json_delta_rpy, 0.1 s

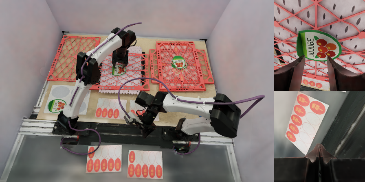R -32 -95 87, -67 40 -63, 74 44 -51, 0. L 398 77 83, 14 19 -97, 5 -98 -18, 44. Camera -180 -47 867, 46 0 -89, 5 -100 2

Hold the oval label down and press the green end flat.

{"left": {"position": {"x": 1.2, "y": -0.7, "z": -3.1}, "rotation": {"roll": -0.1, "pitch": -0.6, "yaw": 0.0}}}
